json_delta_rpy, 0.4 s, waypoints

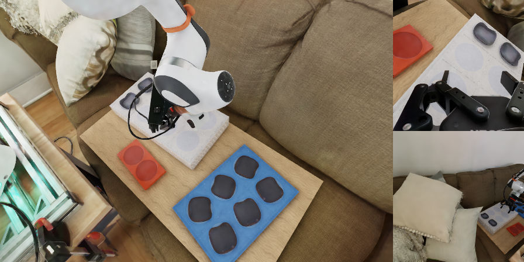R 445 -80 313, -22 72 -66, 75 56 35, 87. Camera 278 -518 880, 30 42 -86, 70 -71 -11

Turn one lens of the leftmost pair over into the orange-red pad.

{"arm": {"position": {"x": 52.8, "y": 135.9, "z": -12.8}, "rotation": {"roll": 1.4, "pitch": 18.5, "yaw": -27.0}, "grip": 1.00}}
